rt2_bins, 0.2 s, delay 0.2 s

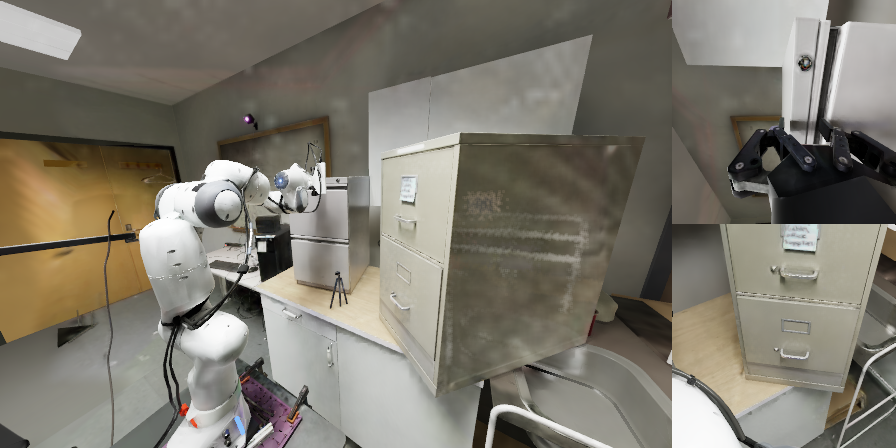R 707 114 660, 99 16 -5, -5 -1 -100, 59. Camera -182 -539 686, 82 53 -23, 53 -84 -4

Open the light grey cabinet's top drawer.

0 128 128 128 128 128 128 71
